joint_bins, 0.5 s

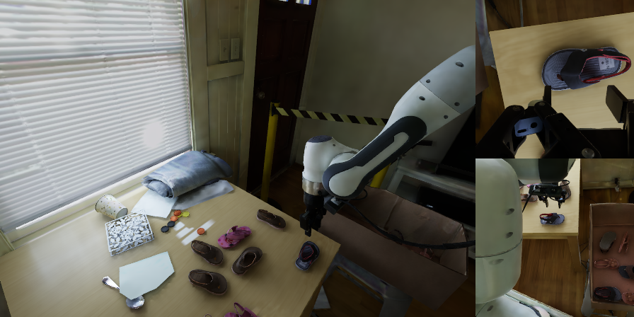R joints -2 38 17 -116 -17 142 17, 524 160 117, -16 -2 -99, -19 98 1, 61. Camera 176 702 754, 73 -45 -52, -51 -86 3

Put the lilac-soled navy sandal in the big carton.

136 146 119 131 118 143 126 173
